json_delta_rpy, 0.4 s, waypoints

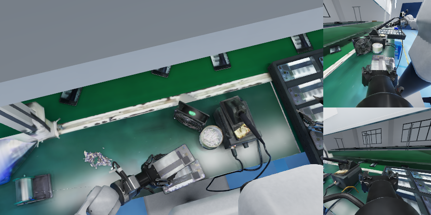R 296 -437 136, 88 39 -26, 39 -92 -5, 88. L 227 76 38, 24 -80 -55, -96 -29 0, 75. Camera 135 136 1042, 29 -8 -95, -26 -97 0

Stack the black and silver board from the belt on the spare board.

{"left": {"position": {"x": -48.7, "y": -24.1, "z": -3.7}, "rotation": {"roll": -0.3, "pitch": -0.1, "yaw": -9.7}, "grip": 0.39}}
